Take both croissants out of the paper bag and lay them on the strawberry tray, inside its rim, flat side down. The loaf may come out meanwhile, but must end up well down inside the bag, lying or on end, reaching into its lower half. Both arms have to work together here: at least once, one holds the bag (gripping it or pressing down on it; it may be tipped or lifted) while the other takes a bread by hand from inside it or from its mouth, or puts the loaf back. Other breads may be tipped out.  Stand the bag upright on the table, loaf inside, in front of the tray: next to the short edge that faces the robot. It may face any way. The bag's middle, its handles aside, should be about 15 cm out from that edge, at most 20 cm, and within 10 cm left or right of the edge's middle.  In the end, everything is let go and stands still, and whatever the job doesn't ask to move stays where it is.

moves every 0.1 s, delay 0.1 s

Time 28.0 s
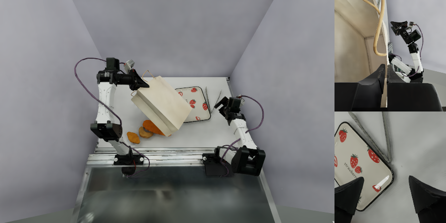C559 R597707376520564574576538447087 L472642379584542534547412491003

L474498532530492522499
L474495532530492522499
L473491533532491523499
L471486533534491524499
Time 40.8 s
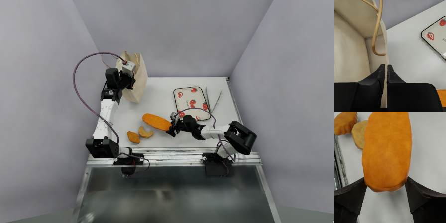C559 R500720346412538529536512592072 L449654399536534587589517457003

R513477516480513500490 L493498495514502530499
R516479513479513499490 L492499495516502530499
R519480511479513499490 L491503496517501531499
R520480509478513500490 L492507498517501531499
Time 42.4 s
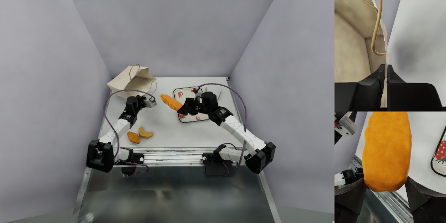C559 R521679356425546548566562543072 L451690391521532592526589463003

R507491501497503500490 L497516501515499516499
R504497500498502500490 L497523501512499515499
R503502501497501499490 L496524500511499514499
R502503502 L496513501510499510499
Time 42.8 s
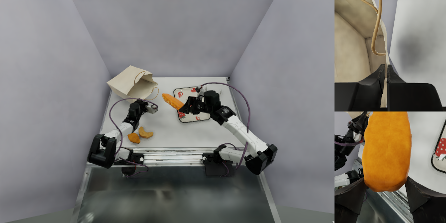C559 R523676356426546549566563540072 L451702390519530593512594467003

R498501507499503499490 L496513500507499508499
R493498512501505500490 L496515499504499507499
R491497514501506501490 L496516498502498506499
R478501517502505500490 L496511498502498505499
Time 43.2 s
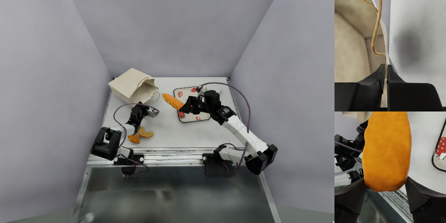C559 R523676356427547550567564538072 L451711389518531593505595468003

R464503517502503500490 L496500500504498503499
R463502515 L496491501505498502499
R460502517503501501490 L496491501505498501499
R460500520504502502490 L496494500504498502499
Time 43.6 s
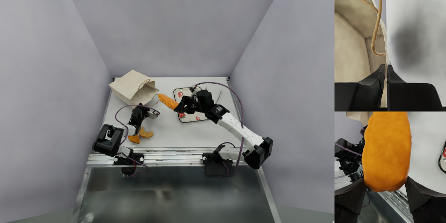C559 R514678357427548548567564537072 L451714389518532593503594467003

R460498521505501502490 L496494500503498502499
R459503525504501502490 L496495500503498502499
R461507529504502501490 L497497500
R462509533503502501490 L499498500
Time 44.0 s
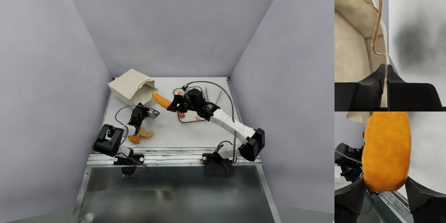C559 R504680361426548547566565538072 L450712389516530594502595469003

R461512535503502500490
R461513536503502500490
R461513537503502500490
R471508528503502500490
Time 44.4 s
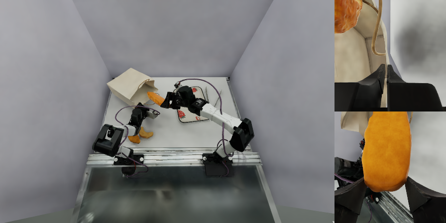C559 R493685370426549546567564538072 L450712389516529595502596471003

R471510527503502500490
R471513528503502499490
R465517533502502499490
R472517526
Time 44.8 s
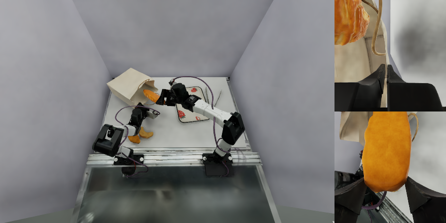C559 R485687377426549547567564538072 L450712389516529595502596471003

R472518525
R472518526
R466519533501502498490
R473520525501502498490
